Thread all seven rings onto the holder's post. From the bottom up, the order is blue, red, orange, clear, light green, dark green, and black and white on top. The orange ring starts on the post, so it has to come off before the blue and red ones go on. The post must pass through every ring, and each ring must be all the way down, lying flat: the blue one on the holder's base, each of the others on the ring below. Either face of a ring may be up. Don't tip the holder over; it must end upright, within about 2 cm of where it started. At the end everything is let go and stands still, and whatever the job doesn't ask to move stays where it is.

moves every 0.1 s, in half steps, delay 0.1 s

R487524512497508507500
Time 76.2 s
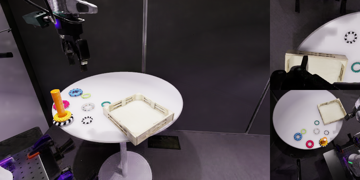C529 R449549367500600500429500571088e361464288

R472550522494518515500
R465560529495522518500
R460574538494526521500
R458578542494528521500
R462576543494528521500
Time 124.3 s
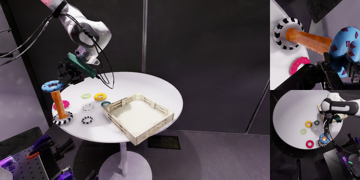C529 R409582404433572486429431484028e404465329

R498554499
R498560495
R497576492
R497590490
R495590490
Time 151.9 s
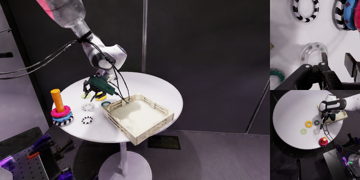C529 R435612424441581502419441497034e426482343

R540526575494522510500
R540530580493522508500
R543534589493524508500
R535532576493520508500
R538536579493522508500
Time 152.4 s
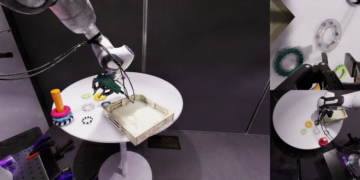C529 R443614435441580509420441505034e431489347

R540538580493522508500
R542538580493522508500
R539538577493522508500
R528540567493518508500
R519542557493516508500
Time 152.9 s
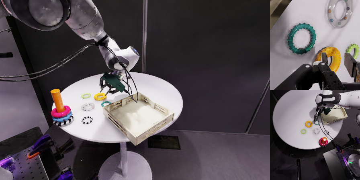C529 R450617447442580516421440514034e435497352

R512540547493514508500
R508538542493512506500
R506536534493510506500
R506534530493510506500
R504534529493510506500
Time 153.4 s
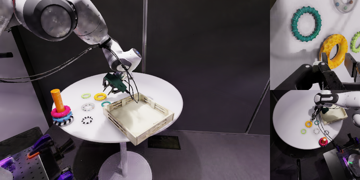C529 R452620453442579518422439518034e436502355

R504534527493510506500
R504536527492510503500
R503534520492508503500
R500530517492506503500
R499528513494506504500
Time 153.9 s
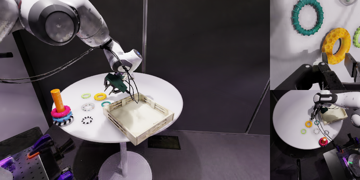C529 R453621455442579519423439519034e437504356

R498528510494506504500
R499526508492506503500
R497526507492504503500
R497524507494504504500
R496518505
